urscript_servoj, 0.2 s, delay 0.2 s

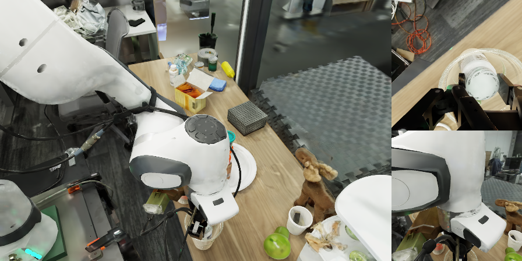R joints -10 4 -20 -141 1 146 18, 420 -234 89, 0 0 -100, 75 67 0, 39. Camera 251 -506 742, 34 62 -70, 88 -48 0
servoj([-0.1666, 0.0781, -0.3405, -2.4656, 0.0207, 2.5547, 0.3071])
rq_move(135)

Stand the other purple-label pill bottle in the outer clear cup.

servoj([-0.1654, 0.0872, -0.3398, -2.4601, 0.0279, 2.5553, 0.3066])
rq_move(254)
